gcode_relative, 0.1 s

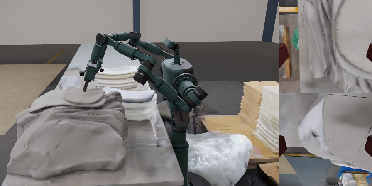R 572 -170 417, 34 -1 -94, 3 100 0, 85. L 589 271 492, 35 -1 -94, -2 -100 0, 85. Camera 441 1714 971, -10 -93 -34, -99 11 0

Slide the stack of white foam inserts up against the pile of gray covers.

T1 G91 G1 X0.0 Y0.3 Z1.0 A0.0 B0.0 C0.0 S86.0
T2 G91 G1 X0.0 Y0.0 Z0.0 A0.0 B0.0 C0.0 S85.6
